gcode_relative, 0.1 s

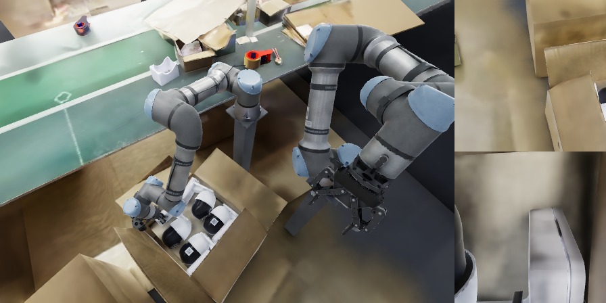R 647 -219 -307, -28 0 -96, 8 -100 -2, 37. L 374 339 438, 51 3 -86, 1 -100 -3, 88. Camera 656 313 995, -35 -40 -85, -75 66 0

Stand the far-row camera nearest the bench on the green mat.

T1 G91 G1 X-0.2 Y0.0 Z-1.3 A0.0 B0.0 C0.0 S37.1
